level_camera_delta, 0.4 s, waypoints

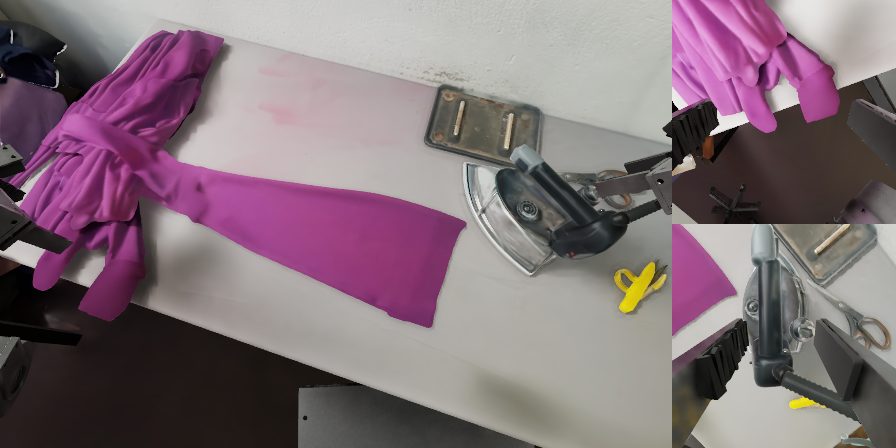R 367 361 221, -18 94 30, 85 0 52, 47. L -368 390 172, 1 100 3, 77 1 -64, 96. Camera 551, 2 92 39, 100 -2 0

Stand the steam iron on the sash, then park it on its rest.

R480502493499497500499 L500500500500500500499
